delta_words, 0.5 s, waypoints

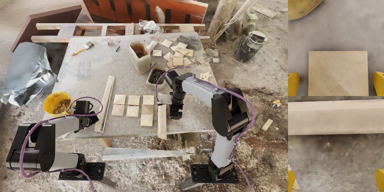R 145 770 430, -6 100 -1, 8 2 100, 93. L -354 830 387, -29 86 41, 82 0 57, 85. Camera 843, -2 83 56, 100 2 0

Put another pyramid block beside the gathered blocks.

R right 0 open 1 L right 0 tipaway 0 close 30
